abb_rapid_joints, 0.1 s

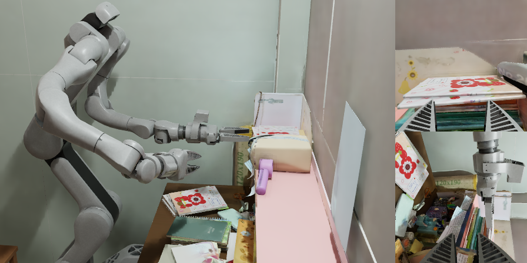R joints -87 -76 16 -86 -60 62 -36, 390 -259 357, 43 86 -29, 13 26 96, 29. L joints 75 -14 27 -104 25 -2 22, 561 -2 369, 100 -1 0, -1 -100 -4, 70. Camera 543 -1768 1023, -9 93 -34, 100 10 0
T_ROB_R: MoveAbsJ [-87.1,-76.1,16.3,-85.8,-59.5,61.9,-36.1], vmax, fine, tool0;
T_ROB_R: g_MoveTo 28.9;
T_ROB_L: MoveAbsJ [74.7,-14.0,26.6,-103.6,24.9,-2.5,21.5], vmax, fine, tool0;
T_ROB_L: g_MoveTo 70.1;

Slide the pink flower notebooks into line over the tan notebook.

T_ROB_R: g_MoveTo 29.7;
T_ROB_L: MoveAbsJ [73.8,-12.2,27.7,-103.3,21.3,-3.4,23.1], vmax, fine, tool0;
T_ROB_L: g_MoveTo 72.2;
